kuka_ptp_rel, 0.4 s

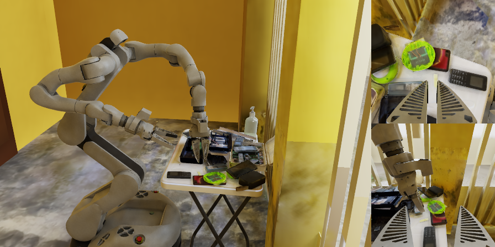R joints -127 2 9 -163 6 -18 6, 338 -256 196, 93 1 -38, 1 -100 -1, 119. L joints -46 -12 114 -61 -100 57 -8, 466 -199 80, 7 -22 -97, -96 -28 -1, 21. Camera 544 -1769 843, -9 93 -34, 100 10 0

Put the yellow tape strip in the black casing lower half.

L: PTP_REL {A1 4.61, A2 -2.82, A3 0.70, A4 5.60, A5 5.01, A6 -0.78, A7 -2.61}
L: GRIP(22.2)
